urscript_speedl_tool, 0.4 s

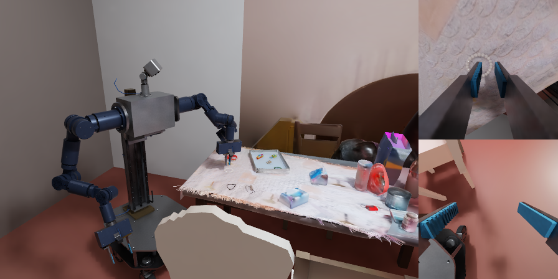R -424 989 1058, 32 89 -33, -70 -1 -72, 92. L 123 778 1665, -4 100 4, -94 -2 -35, 19. Base. Head 46 52. Camera 847, 0 34 94, 100 0 0

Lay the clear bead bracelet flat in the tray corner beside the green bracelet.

speedl(in_tool([0.000, 0.000, 0.000, 0.00, 0.00, 0.00]), a=5) # right
rq_move(1) # right
speedl(in_tool([-0.088, 0.013, 0.013, -0.01, -0.04, -0.01]), a=5) # left
rq_move(204) # left
set_base([0.000, 0.000, 0.005])
set_head([0.00, 0.00])
